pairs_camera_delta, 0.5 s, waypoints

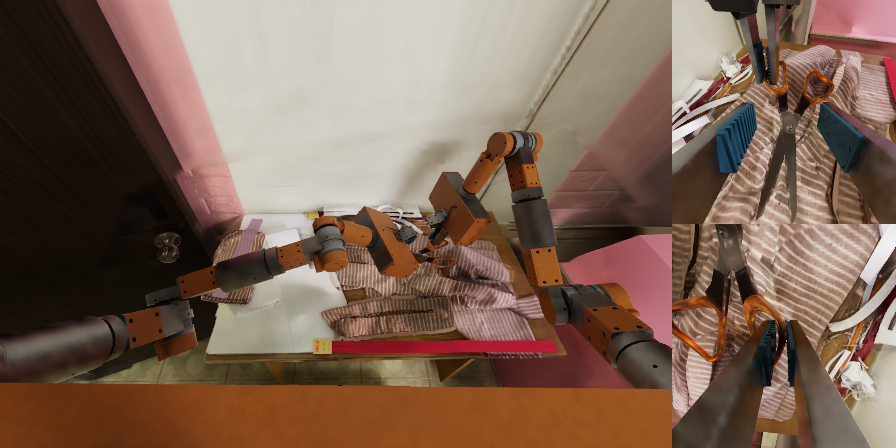R 263 38 764, -17 66 73, -19 -75 63, 9. L 195 62 720, 75 20 64, 32 73 -60, 52. Base. Camera 699, 0 -64 -77

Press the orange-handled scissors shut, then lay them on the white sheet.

R: grip=-9 | L: position x=+11 y=+10 z=+22 rotation rx=+0.4 ry=+0.1 rz=+0.4 grip=-2 | base forward=+0 left=+0 turn_left=+0.0
